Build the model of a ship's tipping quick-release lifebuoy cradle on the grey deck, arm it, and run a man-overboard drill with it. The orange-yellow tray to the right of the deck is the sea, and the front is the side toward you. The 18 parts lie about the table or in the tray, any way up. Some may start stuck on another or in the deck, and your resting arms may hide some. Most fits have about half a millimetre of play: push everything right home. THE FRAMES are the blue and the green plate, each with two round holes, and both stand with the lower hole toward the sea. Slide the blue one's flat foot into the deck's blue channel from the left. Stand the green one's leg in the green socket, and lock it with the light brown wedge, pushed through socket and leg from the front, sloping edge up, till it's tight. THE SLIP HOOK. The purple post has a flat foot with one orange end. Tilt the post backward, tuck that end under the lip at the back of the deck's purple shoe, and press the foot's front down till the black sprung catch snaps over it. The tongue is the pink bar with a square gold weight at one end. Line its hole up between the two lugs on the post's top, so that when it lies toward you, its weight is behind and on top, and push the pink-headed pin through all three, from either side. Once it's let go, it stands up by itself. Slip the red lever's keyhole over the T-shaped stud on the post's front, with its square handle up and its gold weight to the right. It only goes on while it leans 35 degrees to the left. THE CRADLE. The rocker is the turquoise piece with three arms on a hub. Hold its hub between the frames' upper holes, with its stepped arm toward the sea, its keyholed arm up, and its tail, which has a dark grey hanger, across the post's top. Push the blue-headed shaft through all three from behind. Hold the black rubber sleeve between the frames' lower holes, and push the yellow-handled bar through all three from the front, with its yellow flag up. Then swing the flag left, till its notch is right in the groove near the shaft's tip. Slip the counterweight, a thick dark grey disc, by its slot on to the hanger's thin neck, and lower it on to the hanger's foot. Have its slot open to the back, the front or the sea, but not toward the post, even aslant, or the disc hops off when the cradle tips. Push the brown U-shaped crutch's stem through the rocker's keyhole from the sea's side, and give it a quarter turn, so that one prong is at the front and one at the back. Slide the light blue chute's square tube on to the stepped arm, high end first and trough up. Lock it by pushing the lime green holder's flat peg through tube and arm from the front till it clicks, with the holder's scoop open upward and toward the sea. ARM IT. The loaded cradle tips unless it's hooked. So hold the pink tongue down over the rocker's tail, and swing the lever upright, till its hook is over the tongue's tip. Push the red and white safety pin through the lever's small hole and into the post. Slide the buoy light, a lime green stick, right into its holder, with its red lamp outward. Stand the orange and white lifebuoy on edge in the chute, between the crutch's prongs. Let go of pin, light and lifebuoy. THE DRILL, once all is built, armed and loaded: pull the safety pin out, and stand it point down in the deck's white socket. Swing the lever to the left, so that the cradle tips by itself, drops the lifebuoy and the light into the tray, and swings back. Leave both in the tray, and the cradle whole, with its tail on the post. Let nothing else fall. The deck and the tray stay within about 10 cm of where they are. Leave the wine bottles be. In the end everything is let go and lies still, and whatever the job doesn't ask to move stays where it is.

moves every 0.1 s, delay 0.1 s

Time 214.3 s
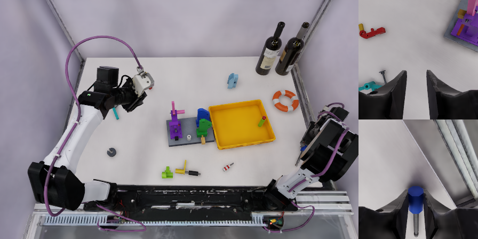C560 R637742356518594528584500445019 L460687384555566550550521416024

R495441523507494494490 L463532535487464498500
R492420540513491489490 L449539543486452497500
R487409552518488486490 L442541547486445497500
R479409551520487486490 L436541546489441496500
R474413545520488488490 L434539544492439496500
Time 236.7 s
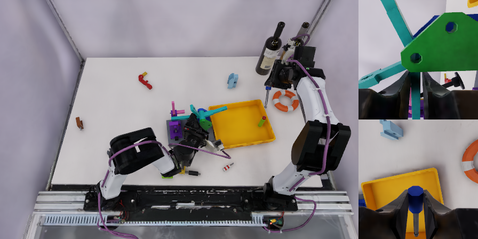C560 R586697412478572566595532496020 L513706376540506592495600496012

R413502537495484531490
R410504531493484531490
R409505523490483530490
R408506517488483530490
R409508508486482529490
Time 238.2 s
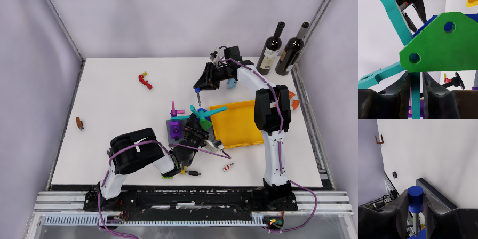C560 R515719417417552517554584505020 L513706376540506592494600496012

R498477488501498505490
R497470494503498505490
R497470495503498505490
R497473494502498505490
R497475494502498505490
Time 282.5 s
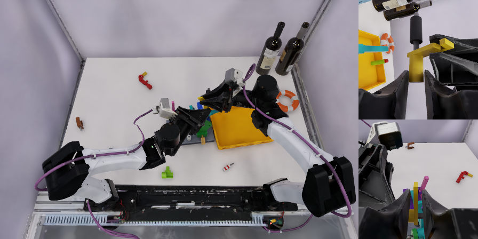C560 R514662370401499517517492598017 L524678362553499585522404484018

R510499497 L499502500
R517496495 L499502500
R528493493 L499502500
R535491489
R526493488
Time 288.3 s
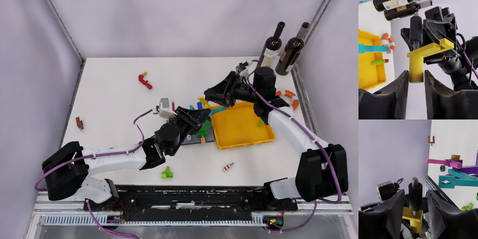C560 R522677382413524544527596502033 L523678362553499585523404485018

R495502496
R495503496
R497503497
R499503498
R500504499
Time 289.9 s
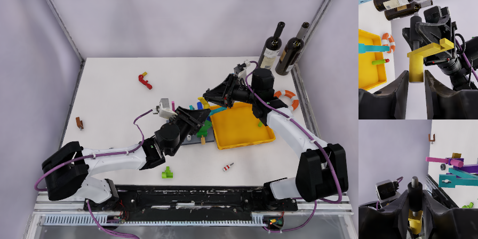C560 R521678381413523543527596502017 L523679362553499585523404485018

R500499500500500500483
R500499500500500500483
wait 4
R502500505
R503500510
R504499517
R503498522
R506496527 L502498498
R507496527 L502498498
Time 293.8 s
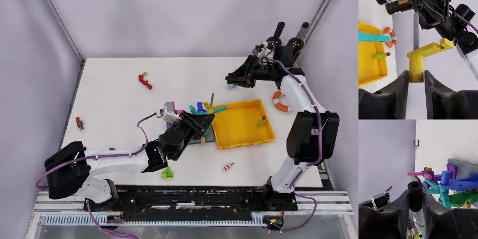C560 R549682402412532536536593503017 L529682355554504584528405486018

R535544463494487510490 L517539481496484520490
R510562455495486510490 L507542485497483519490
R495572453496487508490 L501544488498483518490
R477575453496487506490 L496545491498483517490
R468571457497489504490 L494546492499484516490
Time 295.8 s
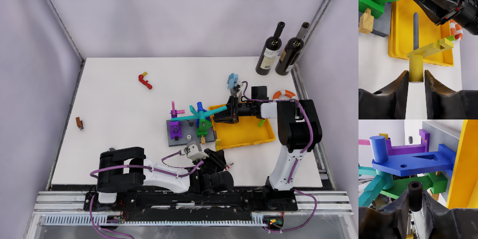C560 R532721382404525514526597504017 L535719340526527593567426503018

R495495494 L486504511505494505490
R495496492 L486505510505495505490
R495496492 L489505508504496505490
R495496491 L493505504502497504490
R496496493 L498503501
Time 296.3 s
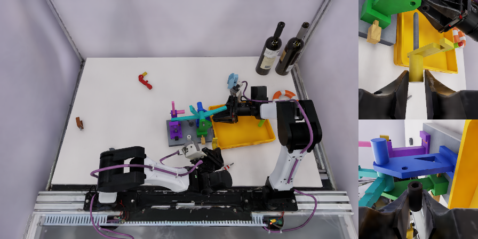C560 R531721381404525515526596503017 L531719342520523595570428503018

R498497496
L502498499
R501502499 L503497499
R501502500 L503497499
L504496499
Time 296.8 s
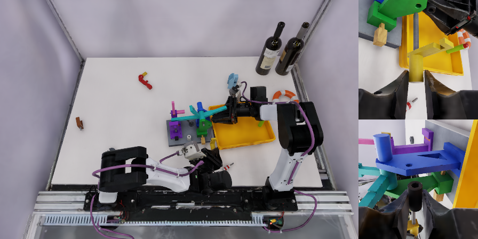C560 R530720380404526515526596503017 L530721343519524595572430503018

L504496499
L504496499
L503498499
hold
hold
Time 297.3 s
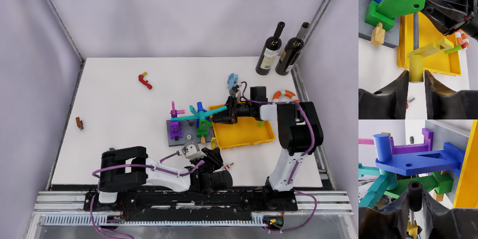C560 R530720380404526515526596503017 L531720343519524595570429504018

hold
R499500500500501500490
R498500500
R496500501500504501490
R495500501500506501490
R494499501501506501490
R494495504502506501490
R495491506504504501490
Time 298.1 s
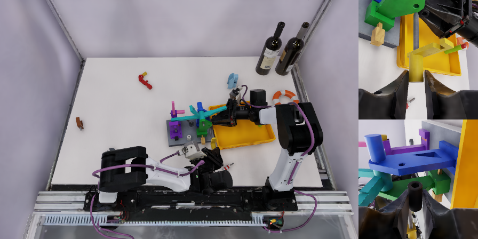C560 R530722379405526519526596498017 L531720343519524595570429504018

R497491505504503500490
R497492504504501500490
R498494502503501500490
R497494501
R498495500
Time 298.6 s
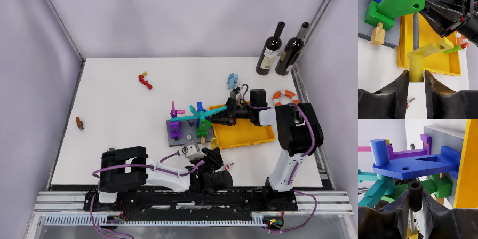C560 R529721381406526521526597499017 L531720343519524595570429504018

R499496500
hold
hold
R500502499
R500502499
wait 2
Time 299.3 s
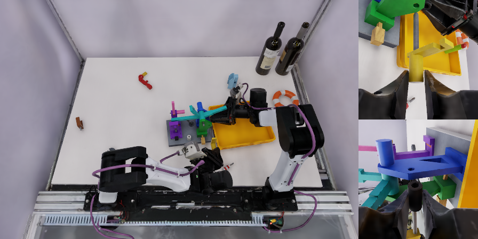C560 R529719381406525522526597501017 L531720343519524595570429504018

hold
R499501500
R497501500
R496501499
R495501498
R497502496
R499501495
R500500495
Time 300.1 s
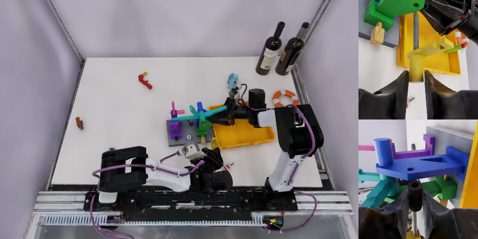C560 R528720379406525522526597500017 L531720343519524595570429504018

R500498495
R497498496
R495498497
R494498497
R493498499
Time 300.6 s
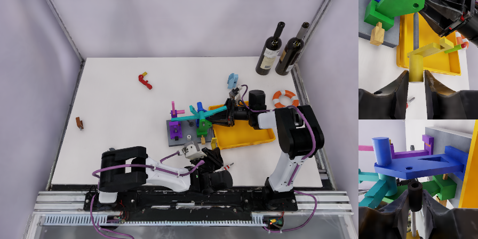C560 R527720379406526523527596501017 L531720343519524595570429504018

R495499498
R496499499
R497499499
R498500498
R498500498
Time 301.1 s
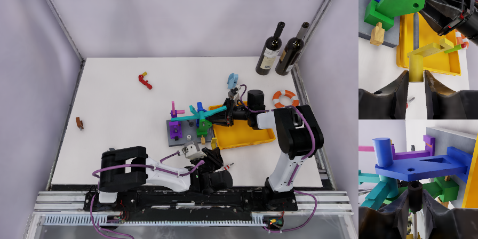C560 R526720379406526523527596501017 L531720343519524595570429504018

R498500499
R498500499
R498500499
hold
R498500499
R497500500500498500490
R493500500500495500490
R490500499499492501490
R490501499499492501490
R494503499499493500490
R499503500499496500490
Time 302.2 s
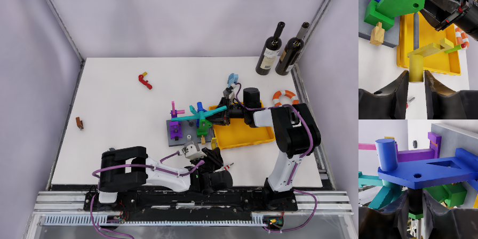C560 R522719379405525517525597502017 L531720343519524595570429504018

R501502501
R502502501
R502503501
R502503501
R502503501
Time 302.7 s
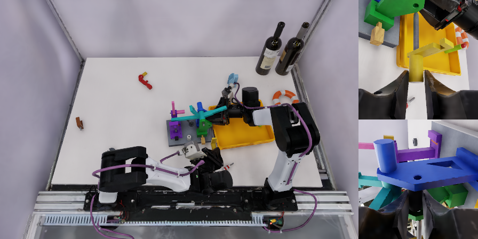C560 R522719378404525515525597502017 L531720343519524595570429504018

R502503501
R502502501
R502501501
R502500501
hold
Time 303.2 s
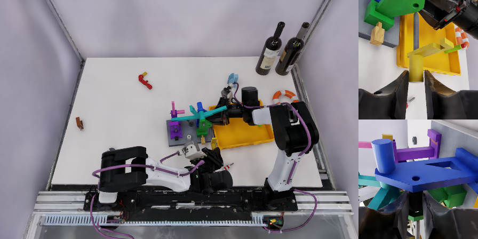C560 R522720378404525514525597503017 L531720343519524595570429504018

hold
R502500501
R503501502
R503501502500501500490
R504501502
R504500502
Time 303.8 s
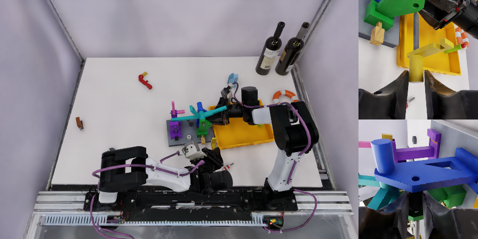C560 R522720378404525513525597503017 L531720343519524595570429504018

R504500502
R504500502
R503500502
R503500502
hold
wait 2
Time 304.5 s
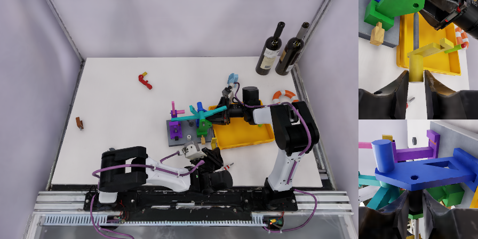C560 R523720379404525514525597503017 L531720343519524595570429504018

hold
L500500501
L500500502
L499499505
L499499507501500499490
L498499508
L497500508
L495503505
L494505503
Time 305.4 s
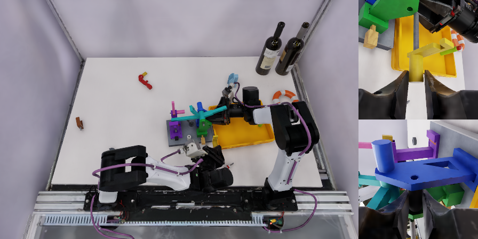C560 R523720379404525514525597503017 L533718344520522596569427503018

L493507502
L493507502
L492507502
L493506502
L496503501
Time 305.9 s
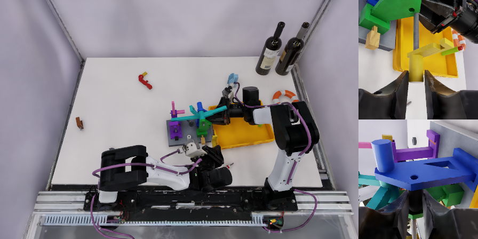C560 R523720379404525514525597503017 L531720345519523595570429503018

hold
L500498500
L500498500
hold
hold
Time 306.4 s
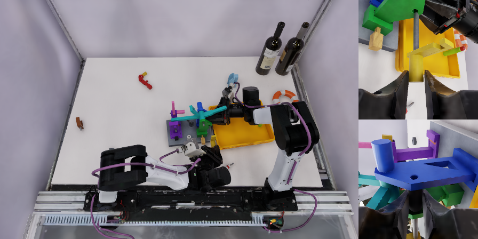C560 R523720379404525514525597503017 L531719345520523595570428503018

hold
hold
L499501500500499501490
L499501501
hold
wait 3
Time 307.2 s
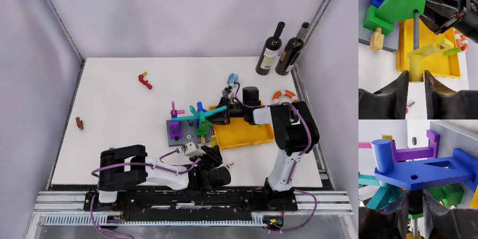C560 R523720379404525514525597503017 L531720345519523595570429503018

hold
hold
L502498501
L502498500
L502498500
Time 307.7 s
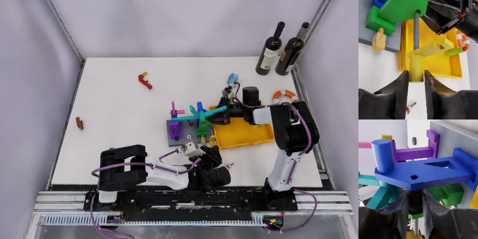C560 R523720379404525514525597503017 L530720345519523595571429504018

L502498500
hold
hold
hold
hold
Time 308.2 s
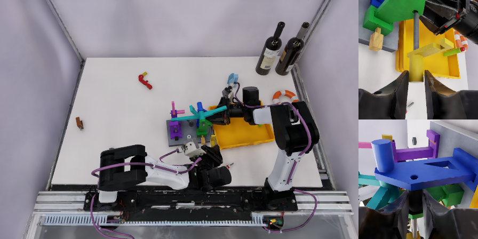C560 R523720379404525514525597503017 L531719345519523595570428504018

hold
L499501501
L499501502
L499501504
L499501507
L499501508500499501490
L499502507
L499502504
L500502504
L500502504
L500502504
L500501504
L500501503
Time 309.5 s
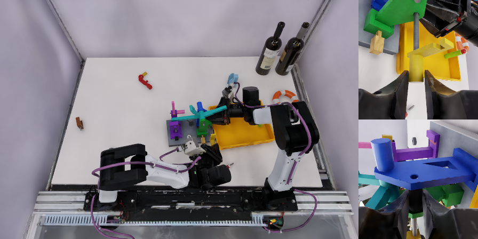C560 R523720379404525514525597503017 L530719347518523596570429504018

hold
hold
hold
hold
hold
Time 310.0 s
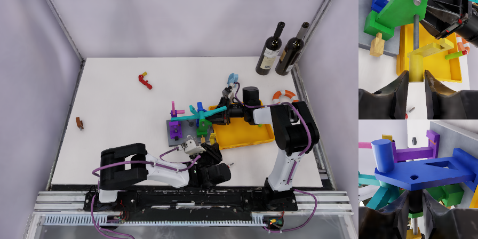C560 R523720379404525514525597503017 L530719347518523596571429504018

L500500501
L500499503
L499499507
L499499510499501499490
L499499509
L499499507
L498499504
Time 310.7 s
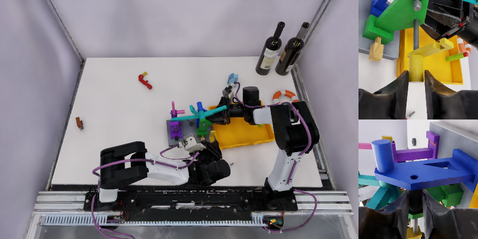C560 R523720379404525515525597503017 L530720350518524595572431504018

R499500498 L498499504500501497490
R499500498 L499498503500501496490
R499500498 L499498503499501496490
L499498503499500497490
L499498503499500497490
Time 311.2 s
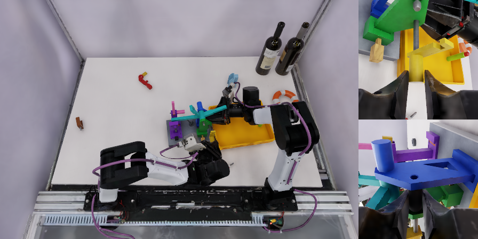C560 R523720380404525515525597503017 L530720350518524595572431503018

R499500498 L499498503499500497490
R500500498 L499498502499500497490
R500500498 L499498502
L499499502
R500500498
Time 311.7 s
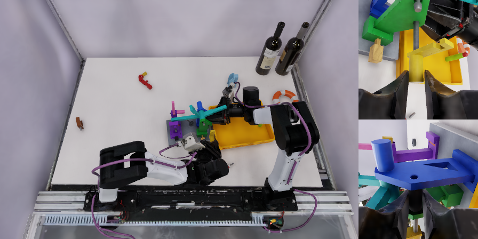C560 R523720380404525515525597503017 L530720351519524595570429504018

R500500498
R500500498 L499500498
L499500497
L499500497
L500500500
L500500503
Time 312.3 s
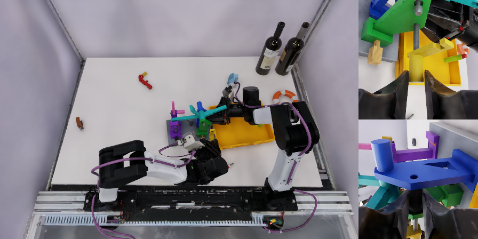C560 R523720379404525515526597503017 L530719351519524595570428504018

L499500507
L499500511
L499500514
L499500517
L499500514
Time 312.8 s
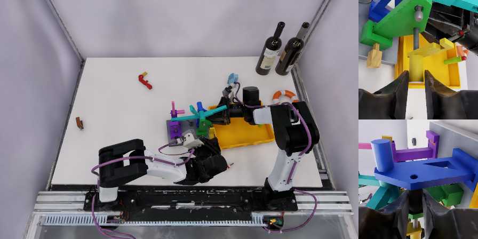C560 R523720379404525514525597503017 L530719354519525595569428505018

L499500510
L500500505
L500500502
hold
hold
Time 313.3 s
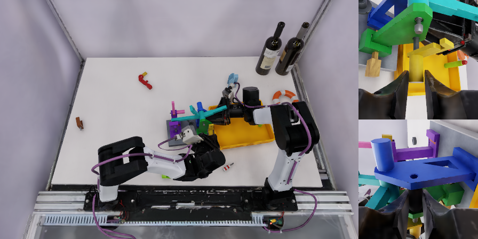C560 R523720379404525514525597503017 L530719357519525595569428505018

hold
L500500502
L500500503500500499490
L500500508501500499490
L499500512
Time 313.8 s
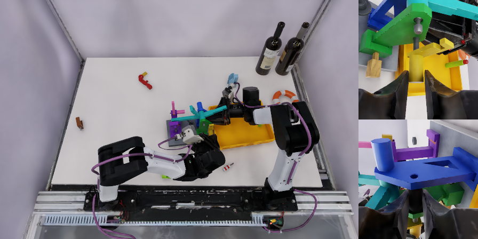C560 R523720379404525514525597503017 L529719357520525595570428504018

L499500516501499501490
L499500517
L499500516
L500500517
L500500515501497499490
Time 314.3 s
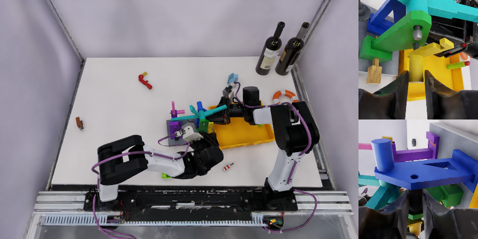C560 R523720380404525515526597503017 L529719359521525595572430503018

L500500515501497498490
L500500514501497498490
L500500512501497498490
L500500512501497498490
L500500512501497498490
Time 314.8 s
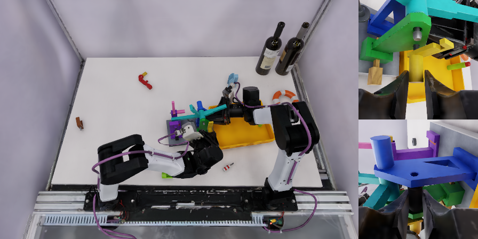C560 R523720379404525515525597503017 L529719360521525595572431503018

L500500512501497498490
L500499512501497498490
L500499512501497498490
L500499512501497498490
L500500512501497498490
L500499512501497498490
L500499512501497498490
L499500507500499508490
L497500502499502518490
L500500505500498502490
L502499508502493484490
L503499509503491476490
L503499510504490473490
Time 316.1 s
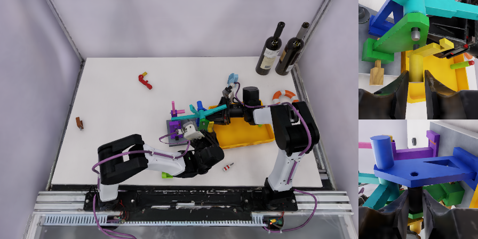C560 R523720379404525515525597503017 L529720360520524595570429503018

L500499511502496496490
L496500512499501517490
L496501512500501525490
L497502512501499527490
L497499514499499504490
